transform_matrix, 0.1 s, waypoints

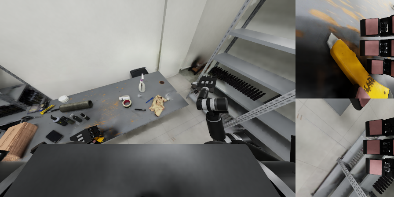R 626 -487 322, 76 15 -63, 16 -99 -4, 40, tips -23 93 160, -33 131 159, -39 153 137, -35 171 109. L 299 461 17, -21 -81 -55, -96 26 -1, 27, tips -23 -99 156, -29 -139 155, -38 -144 119, -39 -161 93. Base. Camera 113 -3 867, 61 -1 -79, 0 -100 1
right matrix: 0.626 0.163 0.762 0.626 0.070 -0.986 0.154 -0.487 0.777 -0.043 -0.628 0.322; gripper: 0.040; thumb: -0.023 0.093 0.160; index: -0.033 0.131 0.159; middle: -0.039 0.153 0.137; ring: -0.035 0.171 0.109
left matrix: -0.151 -0.965 -0.215 0.299 -0.527 0.263 -0.808 0.461 0.836 -0.009 -0.548 0.017; gripper: 0.027; thumb: -0.023 -0.099 0.156; index: -0.029 -0.139 0.155; middle: -0.038 -0.144 0.119; ring: -0.039 -0.161 0.093
base: 0.000 0.000 0.000

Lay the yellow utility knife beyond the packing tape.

right matrix: 0.623 0.164 0.765 0.626 0.067 -0.985 0.156 -0.487 0.779 -0.046 -0.625 0.323; gripper: 0.039; index: -0.033 0.130 0.159; middle: -0.040 0.153 0.136; ring: -0.035 0.170 0.108
left matrix: -0.141 -0.967 -0.214 0.303 -0.528 0.256 -0.810 0.455 0.838 -0.001 -0.546 0.021; gripper: 0.026; thumb: -0.023 -0.099 0.157; index: -0.028 -0.138 0.155; middle: -0.037 -0.144 0.119
